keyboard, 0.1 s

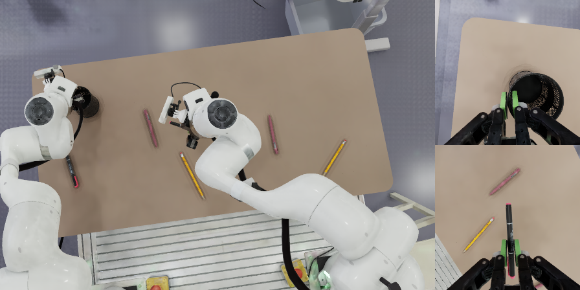R -74 1296 263, -25 96 9, 32 -1 95, 10. L -485 1384 366, -12 94 31, 93 0 37, 6. Camera 1494, 0 99 16, 100 0 0

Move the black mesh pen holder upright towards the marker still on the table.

R> a3 r1 s1 x10 L> a4 f4 x6
